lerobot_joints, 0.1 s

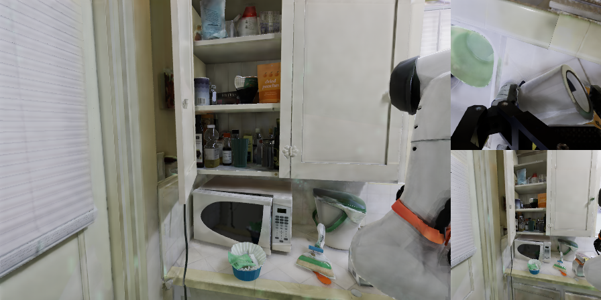R joints -80 9 0 -146 15 173 -66, 69 -536 105, 5 -33 -94, 51 82 -26, 76. Camera -78 423 561, 85 -52 -11, -52 -85 0
{"j1.pos": -80.4, "j2.pos": 8.6, "j3.pos": -0.1, "j4.pos": -145.5, "j5.pos": 14.8, "j6.pos": 173.3, "j7.pos": -65.5, "grip.pos": 90}

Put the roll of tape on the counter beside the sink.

{"j1.pos": -83.4, "j2.pos": 19.3, "j3.pos": 4.2, "j4.pos": -140.9, "j5.pos": 17.8, "j6.pos": 180.0, "j7.pos": -68.9, "grip.pos": 43}
